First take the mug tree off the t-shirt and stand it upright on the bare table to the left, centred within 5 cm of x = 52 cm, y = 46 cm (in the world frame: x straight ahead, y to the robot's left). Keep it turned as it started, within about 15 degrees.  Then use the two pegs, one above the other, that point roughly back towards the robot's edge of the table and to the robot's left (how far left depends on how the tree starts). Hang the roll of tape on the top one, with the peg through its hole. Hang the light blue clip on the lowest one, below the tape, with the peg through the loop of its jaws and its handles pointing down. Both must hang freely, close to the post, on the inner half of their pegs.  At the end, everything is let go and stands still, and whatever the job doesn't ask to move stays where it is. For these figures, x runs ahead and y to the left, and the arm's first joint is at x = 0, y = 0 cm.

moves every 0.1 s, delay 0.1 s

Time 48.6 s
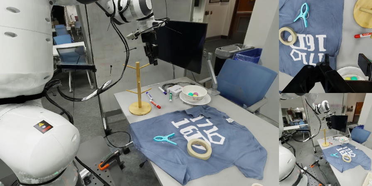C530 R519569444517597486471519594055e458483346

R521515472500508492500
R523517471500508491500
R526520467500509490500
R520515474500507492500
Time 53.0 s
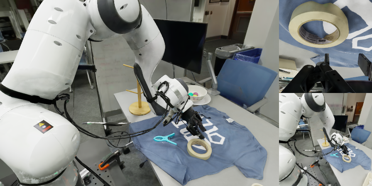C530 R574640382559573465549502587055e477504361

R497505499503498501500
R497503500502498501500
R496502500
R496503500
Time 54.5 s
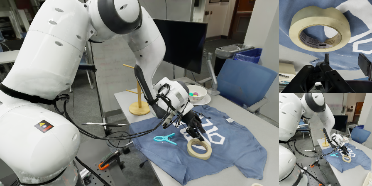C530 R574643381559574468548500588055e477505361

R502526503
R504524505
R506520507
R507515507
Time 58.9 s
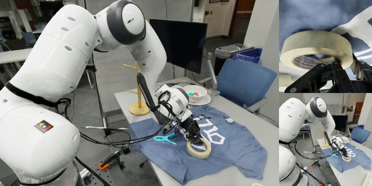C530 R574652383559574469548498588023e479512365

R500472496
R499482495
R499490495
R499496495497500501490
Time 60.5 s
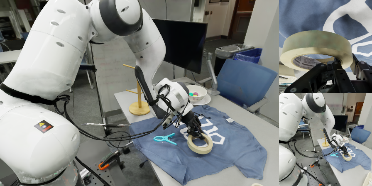C530 R574644382559574468548500588023e477506362

R490489507495498490490
R485483510493496485490
R474475514491493480490
R465469516490491478490
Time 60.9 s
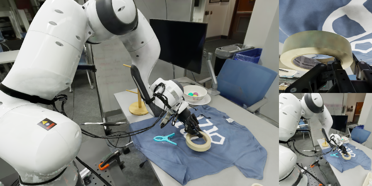C530 R571641384565567465546502589023e472506365

R460468517491491479490
R460468517492491481490
R463469515493491483490
R466470514494490485490
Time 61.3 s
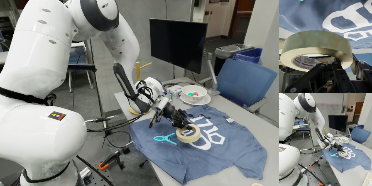C530 R559633391579549463539505592023e459504370

R467472514495490486490
R466473515496490487490
R475480511498492490490
R474481513498492491490e472495499
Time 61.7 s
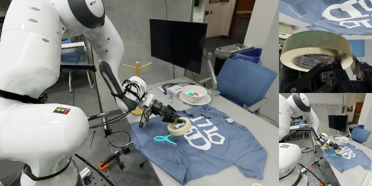C530 R548626396587536467533508594023e448502371

R472481514498491490490e471496499
R468478517497490489490
R475483514498492491490
R473483515498491491490
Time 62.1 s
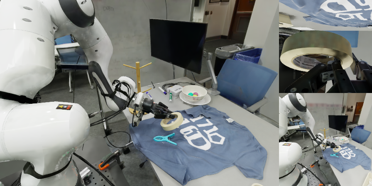C530 R538621401592526471527511596023e440502372

R471483516498491491490
R467482518498491490490
R474486515499492492490
R471486516500491492490
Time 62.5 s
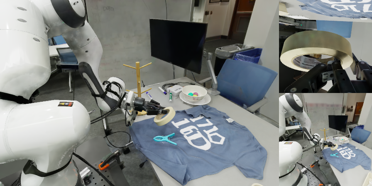C530 R530617405595518476522513597023e434502371

R470486517499491491490
R465484519499490490490
R473488516499492492490
R471489518499491492490
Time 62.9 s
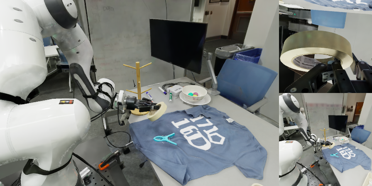C530 R519612410598508484515516598023e427502371

R471489519499491491490
R467488522498490490490e470510499
R474492518498492492490e474510500
R472493520497491491490
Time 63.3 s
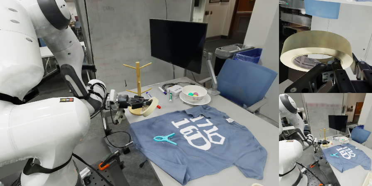C530 R509608415600501491509517598023e421502370

R471492521497491490490
R468491525496491489490
R475495522497492491490
R473495526497492491490
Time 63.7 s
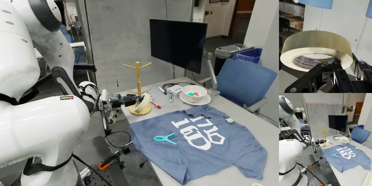C530 R501605419600494498503520598023e415503369

R471495528497491490490
R466493532497490488490
R473496528498491490490
R471497531497489490490
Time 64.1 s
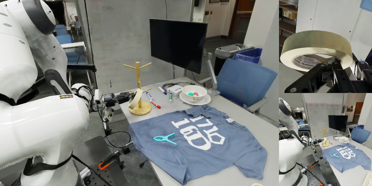C530 R490602425599485506498524597023e409506368

R470496533497488489490
R467494537496487487490
R474496532497489490490
R472496535497488489490
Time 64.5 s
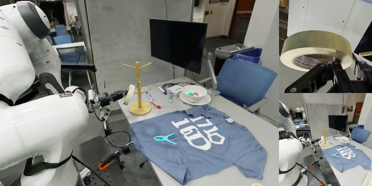C530 R481599431596477514493529596023e404509368

R470495538497487488490
R466493542497486487490
R473497535498488489490
R473496537497487489490
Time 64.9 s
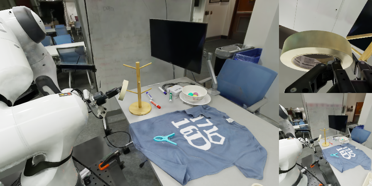C530 R474596437593470522488532594023e400512367

R472495541497486488490
R471492544496485486490
R471489549497484485490
R472487551497484484490
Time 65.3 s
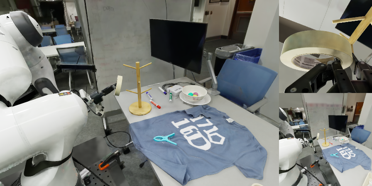C530 R465593446586462534481538591023e396515367

R475487550497484485490
R481482556496483484490
R486477562496482483490
R494474562496482483490
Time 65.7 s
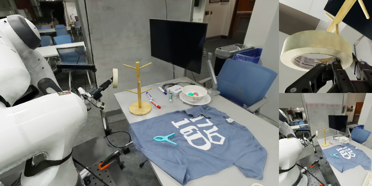C530 R459587458575452546476545586023e394518367

R501474560496484485490
R504482550496487489490
R504490542496489492490
R500500531497491496490
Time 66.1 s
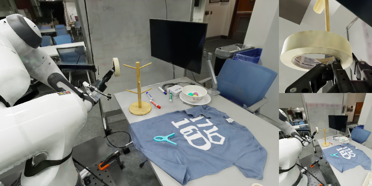C530 R460577471562444554473550582023e395519368

R497506523497493498490
R496510519497494499490
R496511517497494499490
R496511517497495499490
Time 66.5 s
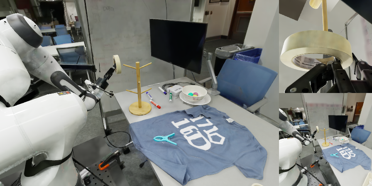C530 R461575474559442556472551582023e396519369

R496510516497495500490
R497508514498496500490
R499505509499497500490
R500503505
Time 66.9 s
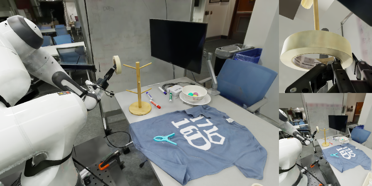C530 R460577477557444559470553579023e395520369

hold
hold
hold
R500499498
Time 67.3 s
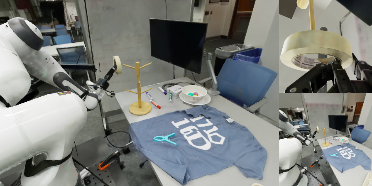C530 R460578478557444560469553579023e395522370

R500499498
R500499498
R500499498
R500499498
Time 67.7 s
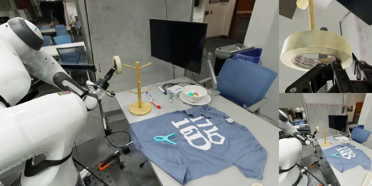C530 R460578478556444560469553579023e395522370

R500499498
R500499498
R506501499
R512503500
R522508501
R531512502
R537516504
R538518506
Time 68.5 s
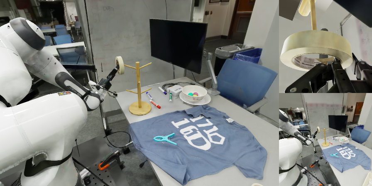C530 R465579478557444560469553579023e396523371

R528514507
R523514508
R518513508
R517513508
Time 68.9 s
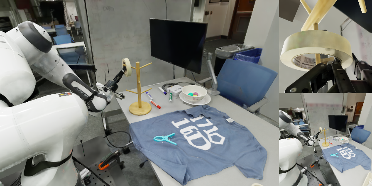C530 R474582478557444560469553579023e399525374

R513510507
R512510507
R510510506
R510510506
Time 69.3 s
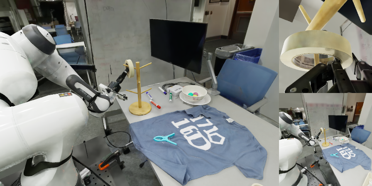C530 R478585478557444560469553579022e401528376

R509509505
R509509505
R509510505
R509511505
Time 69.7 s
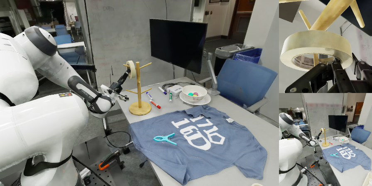C530 R480586478557444560469553579022e401530377

R507509505
R505507505
R503505505
R502504505
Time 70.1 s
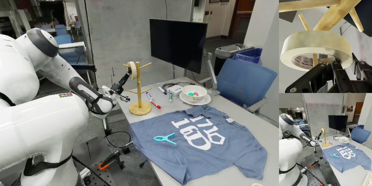C530 R482588478557444560469553579022e402531377

R502504505
R503504504
R503504503
R502503502
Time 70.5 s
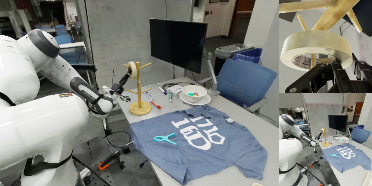C530 R482588479557444560469553579022e402532378

R500502501
hold
R498500499
R499499499
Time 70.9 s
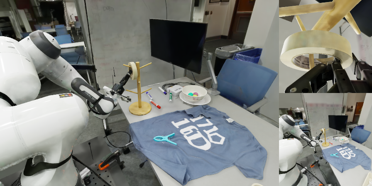C530 R483589479556444560469553579022e403533378

R499499498
R500498498
R500498498
R500498498
R500498498
R500498498
R500498498500500500524
R500498498500500500524
R500498498500500500524
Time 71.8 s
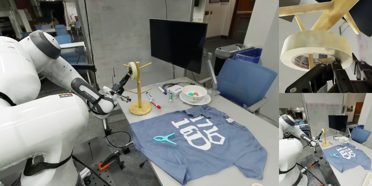C530 R482589479557444560469553579027e403533378

R500498498500500500516
R500499498500500500507
hold
hold
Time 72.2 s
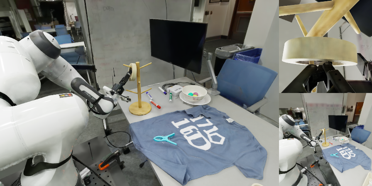C530 R482589479557444560469553579047e403533378

hold
hold
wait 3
R494504495
R490509490
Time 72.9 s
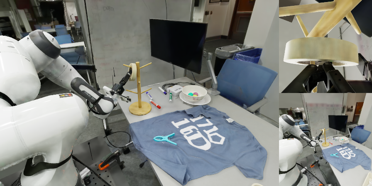C530 R482589479557444560469553579047e402533378

R483517481
R478524473499501501500
R483520475
R488518473498504504500
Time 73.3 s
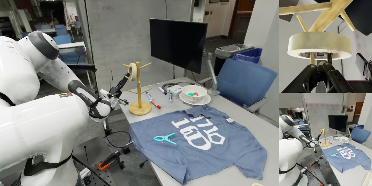C530 R478593476556444562468554578047e401533377

R494515472496506506500
R501512471494508509500
R504510471492510511500
R508509471490511514500
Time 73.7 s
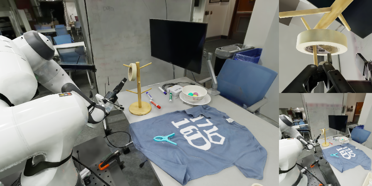C530 R473599468559449563467556576047e398531375

R511509470488513515500e511454487
R513510468486514516500e515450486
R515511466486515516500
R520512462484516518500
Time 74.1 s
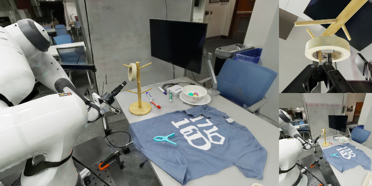C530 R473601462568461562466558574047e398522372

R523513460483518520500
R526513459483519521500
R527511459483519522500
R528511460483519522500
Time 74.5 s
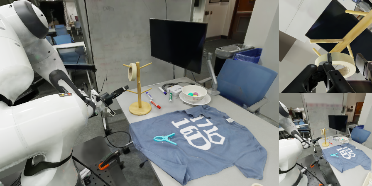C530 R477605452580482557465562570047e403509367

R528510461483519522500
R528510462484519522500
R528511464484519522500
R528511465485519522500
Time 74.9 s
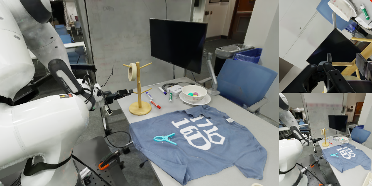C530 R485608441590508542463564567047e414496361

R528511467486519523500
R528511469487519523500
R528510470487519523500
R527510472488518523500
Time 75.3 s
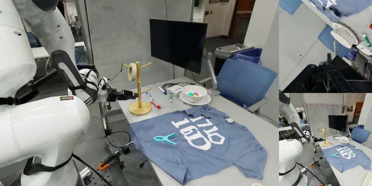C530 R493610432592531523462565566047e424488356

R527510474489518523500
R526511476490518523500
R526511478491518523500
R527512481492518523500
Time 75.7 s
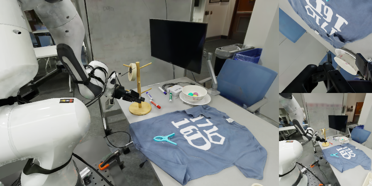C530 R500612424587549505461564566047e431484352

R527512484493518523500
R528512487494518523500
R528512489496518523500e527504505
R528513491497517524500e528506507
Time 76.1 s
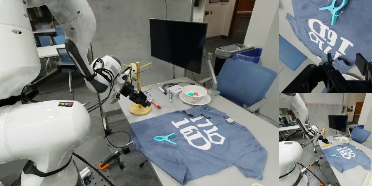C530 R508615414572568483460560569047e439482350

R528515492498517524500
R528517493500516524500
R528519495501516524500
R528522496502515524500
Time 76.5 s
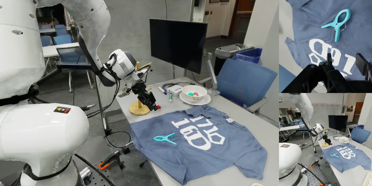C530 R516618408550581470460553575047e447483350

R529526497503515524500
R530530498505513524500
R531532499506513524500
R532536499507511524500
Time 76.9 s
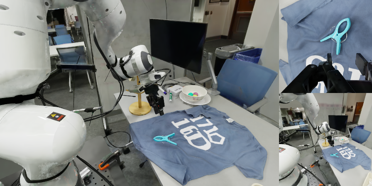C530 R522621403527590466460542582047e454484350

R532538500509509525500
R531540500510507524500
R529540501510505522500
R524535503508503518500
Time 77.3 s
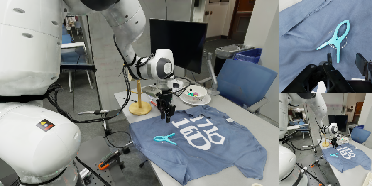C530 R530630398498597474460523589047e466489351

R520532505507502515500
R515528507506501513500
R513525508505501511500
R512523507505501510500
